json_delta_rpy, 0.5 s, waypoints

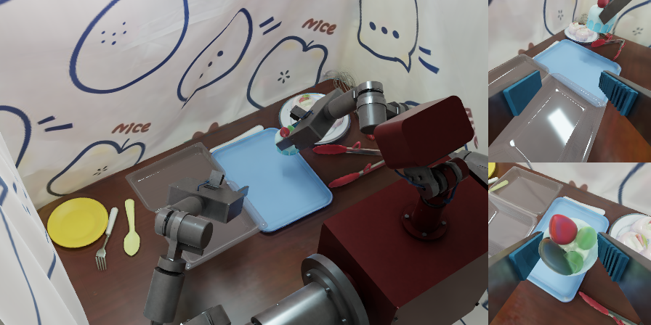R 491 -107 168, 52 26 -81, 43 -90 0, 59. L 452 91 145, 42 -70 -58, -83 -56 7, 74. Camera -305 516 1274, 54 -34 -77, -53 -85 0

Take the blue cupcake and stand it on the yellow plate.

{"right": {"position": {"x": -0.4, "y": -1.7, "z": -2.1}, "rotation": {"roll": -0.2, "pitch": 0.2, "yaw": 0.1}, "grip": 0.74}, "left": {"position": {"x": 19.1, "y": -160.8, "z": 6.8}, "rotation": {"roll": -15.1, "pitch": -14.8, "yaw": -4.9}}}
